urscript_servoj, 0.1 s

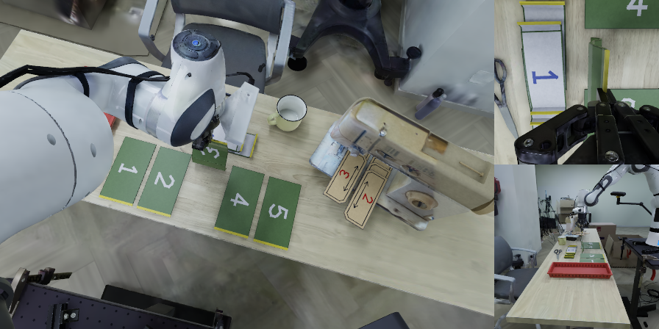R joints -4 26 -8 -113 6 138 -103, 603 -126 196, 0 0 -100, -100 5 0, 4. Camera 302 -248 910, 34 1 -94, 21 -98 6
servoj([-0.0715, 0.4484, -0.1436, -1.9644, 0.1081, 2.4128, -1.7976])
rq_move(244)

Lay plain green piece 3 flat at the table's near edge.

servoj([-0.0705, 0.4724, -0.1427, -1.8912, 0.1068, 2.3385, -1.7903])
rq_move(254)
